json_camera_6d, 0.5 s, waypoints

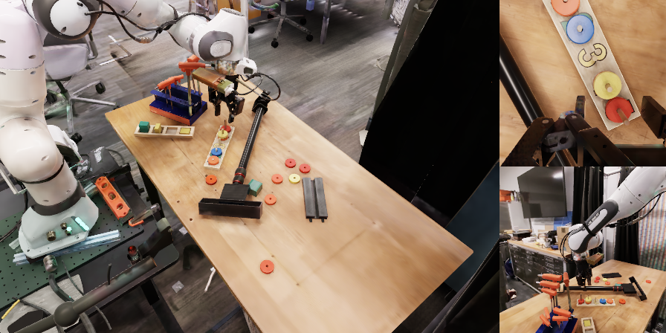R -87 -167 1200, -13 79 60, -79 -45 43, 52. Camera 862, 0 -69 -73
{"arm": {"position": [-0.087, -0.167, 1.200], "rotation": [-0.603, 0.417, -0.680, -0.788, -0.445, 0.425], "gripper": 0.052}}

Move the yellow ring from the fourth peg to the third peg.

{"arm": {"position": [-0.093, -0.121, 1.247], "rotation": [-0.585, 0.426, -0.690, -0.802, -0.433, 0.412], "gripper": 0.052}}
